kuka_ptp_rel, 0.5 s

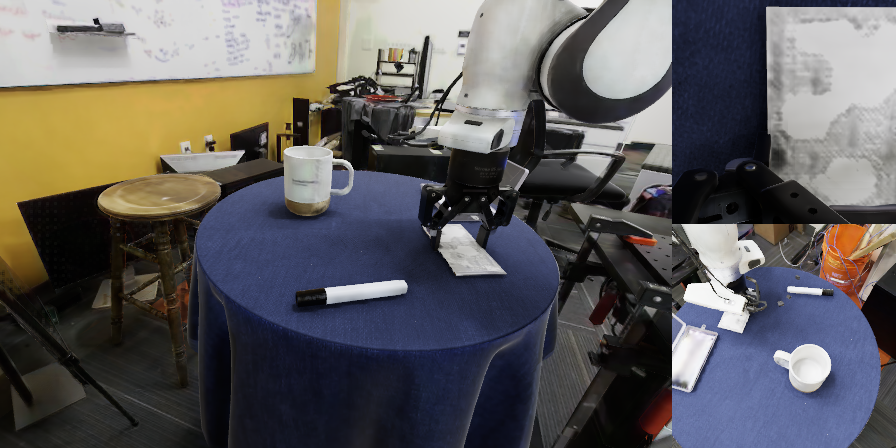R joints 0 23 0 -148 -2 170 -114, 424 2 5, -1 -1 -100, -91 -42 1, 74. Camera 467 510 269, 28 -85 -45, -94 -33 5

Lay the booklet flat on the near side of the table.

PTP_REL {A1 -0.03, A2 -0.35, A3 0.00, A4 -0.49, A5 0.00, A6 0.45, A7 -0.02}
GRIP(87.7)
